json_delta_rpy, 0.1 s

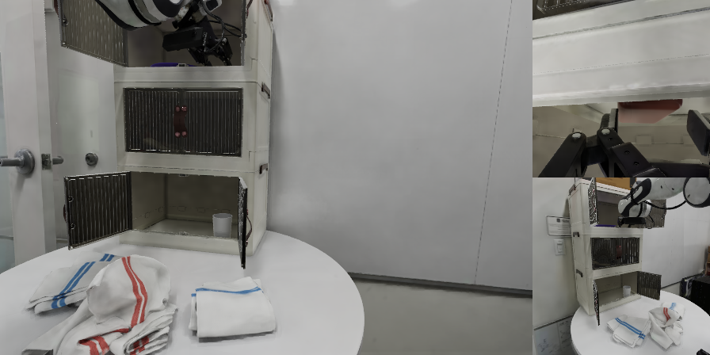R 886 -61 586, 77 -23 -59, 29 96 0, 65. Camera 47 -354 347, 98 16 -12, 16 -99 3

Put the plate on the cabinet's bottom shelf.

{"arm": {"position": {"x": -18.3, "y": 6.5, "z": 14.7}, "rotation": {"roll": 0.2, "pitch": 0.9, "yaw": 3.6}, "grip": 0.35}}
